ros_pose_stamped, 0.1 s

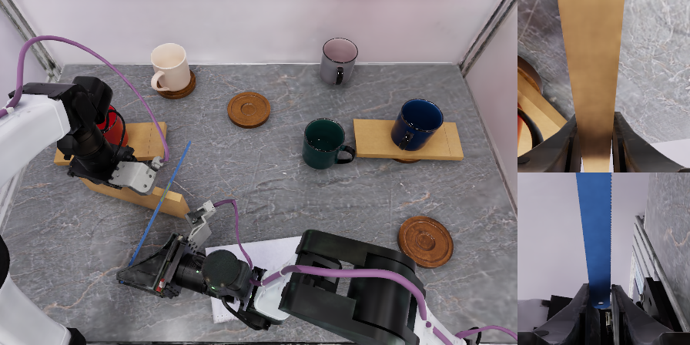R 150 225 98, 31 95 -3, 1 -3 -100, 12. L 348 320 85, 2 2 -100, -95 31 -1, 16. Camera 1 -5 718, 49 0 -87, 0 -100 -1
right_pose: {position: {x: 0.1501, y: 0.2252, z: 0.0984}, orientation: {x: -0.709, y: 0.106, z: -0.115, w: 0.687}}
right_gripper: {position: 0.0119}
left_pose: {position: {x: 0.3479, y: 0.3205, z: 0.0851}, orientation: {x: -0.589, y: 0.808, z: 0.001, w: 0.014}}
left_gripper: {position: 0.0161}

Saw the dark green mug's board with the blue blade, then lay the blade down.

right_pose: {position: {x: 0.1918, y: 0.2051, z: 0.1062}, orientation: {x: -0.708, y: 0.103, z: -0.099, w: 0.691}}
right_gripper: {position: 0.0000}
left_pose: {position: {x: 0.3442, y: 0.3241, z: 0.0769}, orientation: {x: -0.593, y: 0.805, z: 0.013, w: 0.011}}
left_gripper: {position: 0.0000}
